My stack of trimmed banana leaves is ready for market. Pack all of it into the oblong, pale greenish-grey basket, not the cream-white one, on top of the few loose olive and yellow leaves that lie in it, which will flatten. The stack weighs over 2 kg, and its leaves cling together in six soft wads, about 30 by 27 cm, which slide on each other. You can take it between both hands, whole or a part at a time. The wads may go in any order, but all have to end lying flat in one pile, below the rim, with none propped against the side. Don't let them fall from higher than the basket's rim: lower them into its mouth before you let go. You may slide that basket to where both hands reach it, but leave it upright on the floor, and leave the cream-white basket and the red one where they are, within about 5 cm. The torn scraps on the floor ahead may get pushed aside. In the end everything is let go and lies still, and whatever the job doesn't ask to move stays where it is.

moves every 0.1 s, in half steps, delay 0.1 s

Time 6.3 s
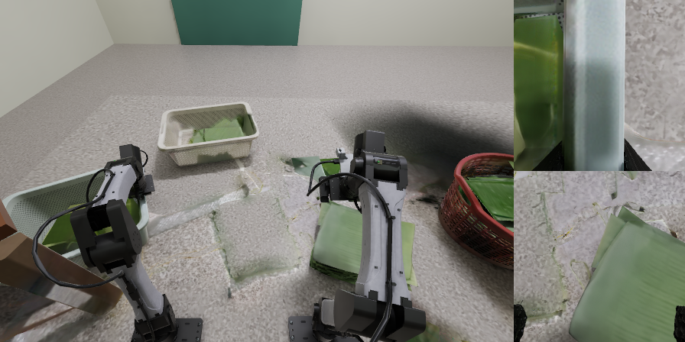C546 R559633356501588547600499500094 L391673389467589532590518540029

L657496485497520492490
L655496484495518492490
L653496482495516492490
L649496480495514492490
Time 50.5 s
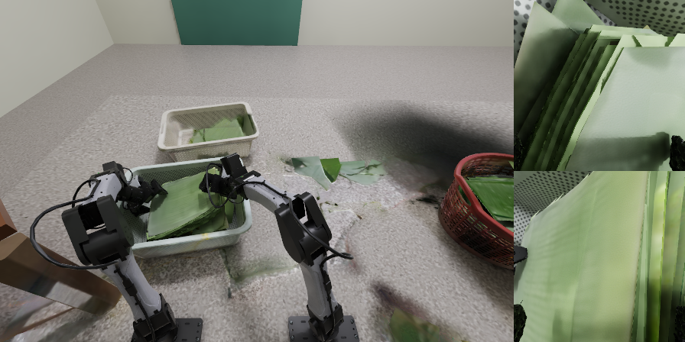C546 R454671393431563537572566523095 L401684387533586540570449551094

R351392424521440559500 L611420511520520448500
R368416432514448551500 L597428510518518454500
R383440443509456543500 L583434511517516459500
R415468445498466528500 L569458507508512469500
R446492448489478515500 L554482502500508478500
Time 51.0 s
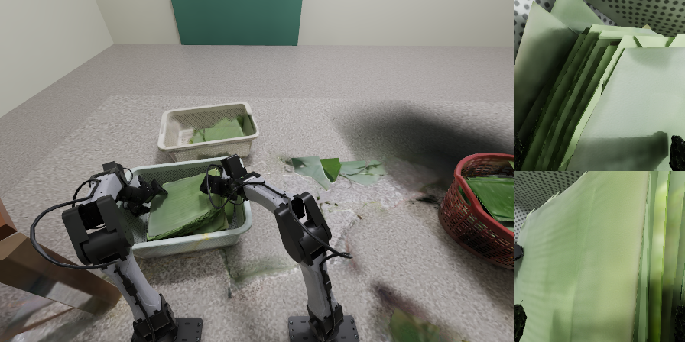C546 R454675391432565534573565521095 L401684387534585539570449550094

R465502459489484509500 L534486503501504486500
R478508478490492505500 L512486503502500494500
R487504483494494498500 L500484504498500502500
R495500488499496490500 L490482505493500511500
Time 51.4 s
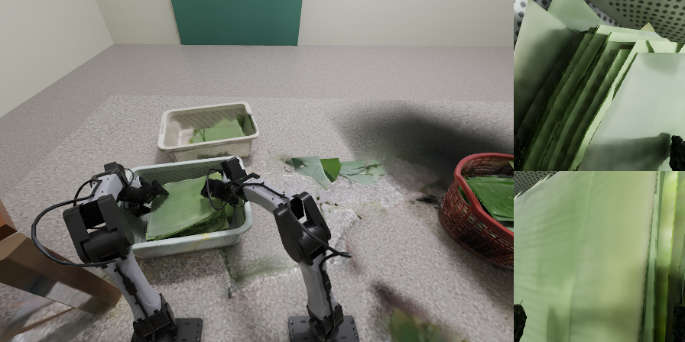C546 R455678388434569530575564519095 L401685387535585539570449550094

R504486498506498479500 L482472503486500523500
R511468511514500469500 L474464504481500534500
R516428521516502477500 L469432494489496533500
R522404520515502485500 L464402481498492526500
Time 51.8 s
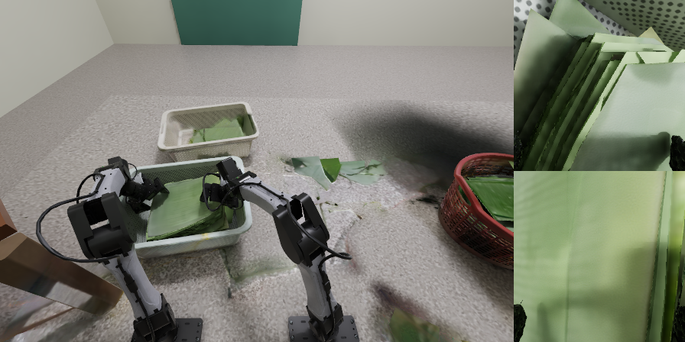C546 R455675385441576527581555521095 L401683389526591531576460551094

R521394510510504497500 L465368469511486515500
R517376507507504509500 L472336470523486508500
R511364509509504511500 L476308476525488506500
R505358516509504509500 L476290480525490506500
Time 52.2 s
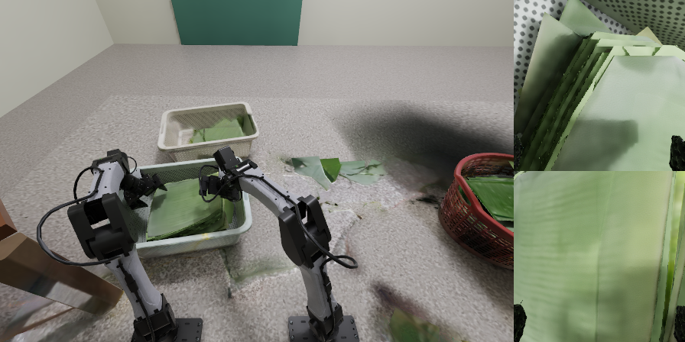C546 R457663383443577527582553522095 L399673387522592531576464553094

R503380518507504507500 L486316481520492504500
R507416515502504506500 L498364470510494499500
R509476513496504500500 L503426464500494494500
R507512515492504497500 L500458470497494492500
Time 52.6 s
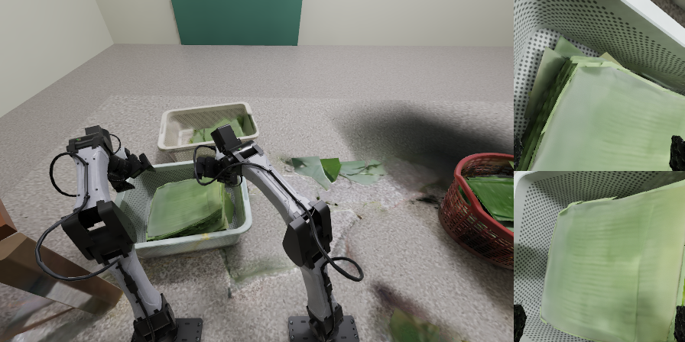C546 R458644382440574531580555525095 L397651388518590539577463551094

R502518522494504498500 L498474476500494494500
R496512528 L495470482506496496500
R494510531 L493460487510496499500
R493506533502504504500 L491460489510496499500
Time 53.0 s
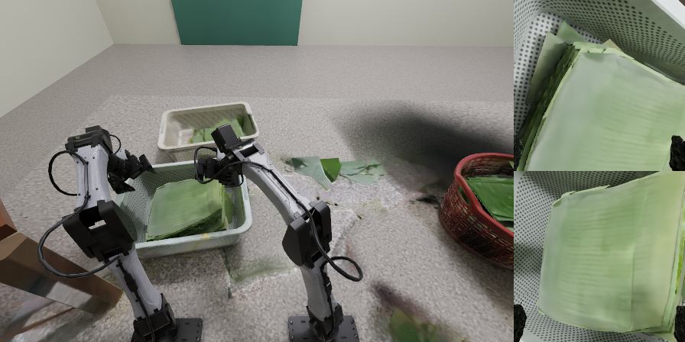C546 R458645382441575529581554523095 L398652387520591536576463553094

R494506529502504504500 L493460489510496499500
R494500521502504504500 L495462492510498501500
R493492513504502506500 L502466496508498501500
R493488509504502506500 L504472496508500501500
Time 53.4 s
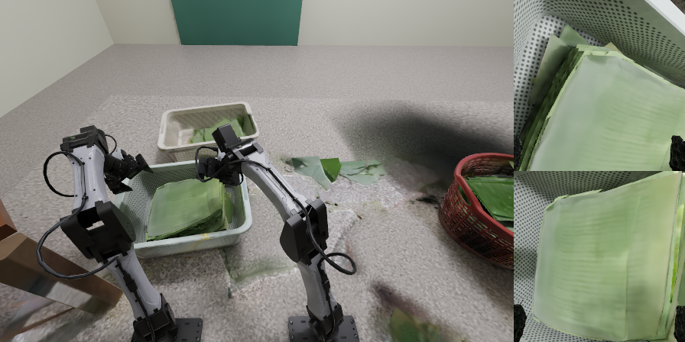C546 R458647385442576529581554522095 L396651386520591537575461554094

R494490506504502506500 L504476496506500502500
R496494502 L504484498
hold
L498506502
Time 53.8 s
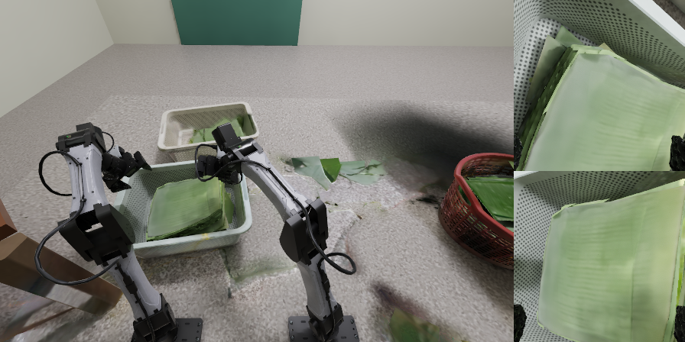C546 R457645386440573532580556523095 L397647385520590540575460553094

R504502494 L498508502
R504504494 L498508502
R504500494 L498508502
R504496494 L498506502
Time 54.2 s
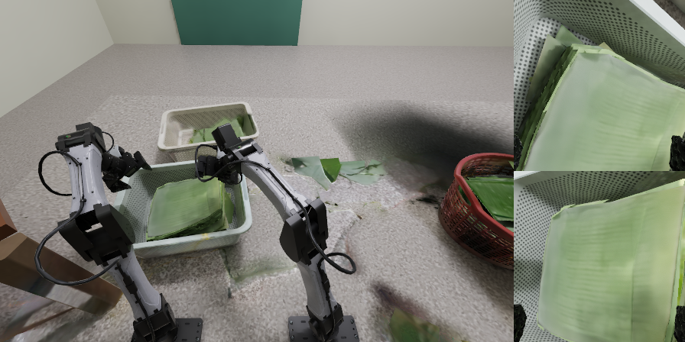C546 R457647386440574531580556522095 L397647385520590540575460553094

R504494496 L498506502
R504492496 L498506502
R502490496 L498506502
R502490496 L498506502
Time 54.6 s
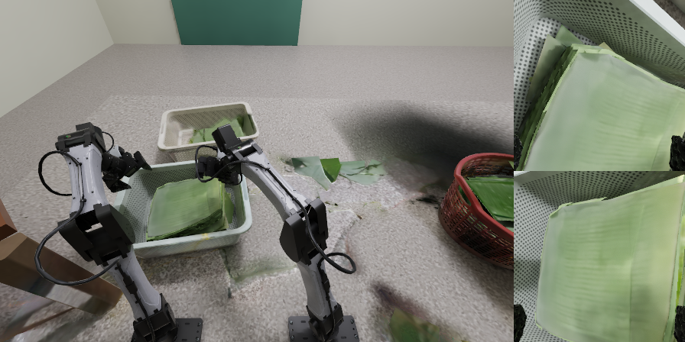C546 R457647386440574531580555522095 L397647385520590540575460553094

R502490496 L498506502
R502494498 L498506502
L498506502
L498508502
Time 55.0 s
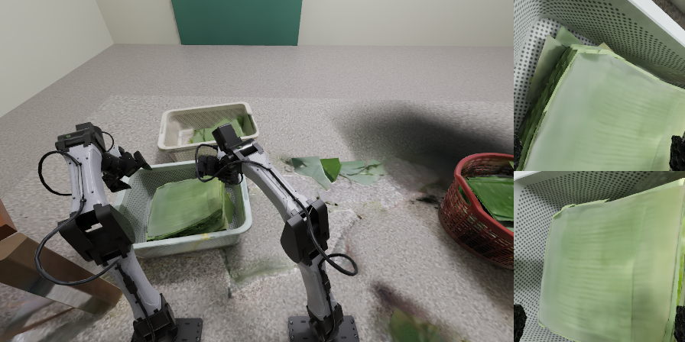C546 R457645386440574531580556522095 L397646385519589540575460553094

L500508502
L500508500
L500508500
L500508500
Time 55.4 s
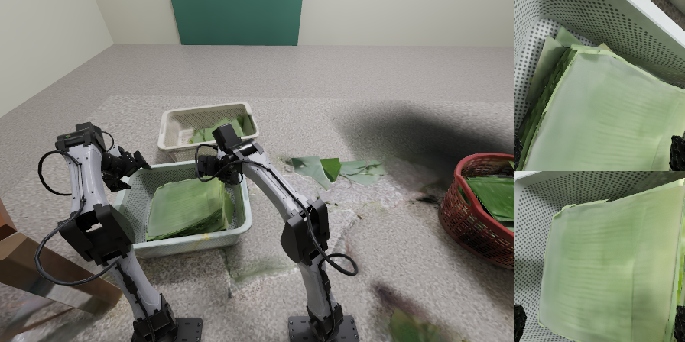C546 R457645386440574531580556522095 L397646385519589540575460553094

L500508500
L500506500
L500506500
L500504500
